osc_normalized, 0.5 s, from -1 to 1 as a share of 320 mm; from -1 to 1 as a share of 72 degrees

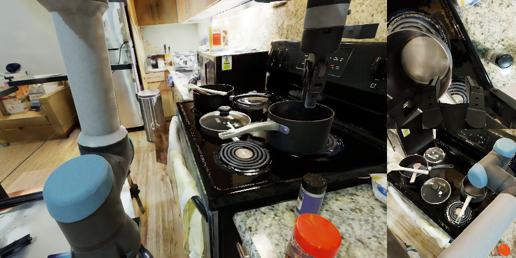R 539 83 243, 0 0 -100, -49 -87 0, 40. Camera 181 -315 404, 13 89 -44, 98 -18 -8

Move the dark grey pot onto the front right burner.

[0.003, 0.001, -0.249, 0.000, 0.000, 0.000, 0.05]
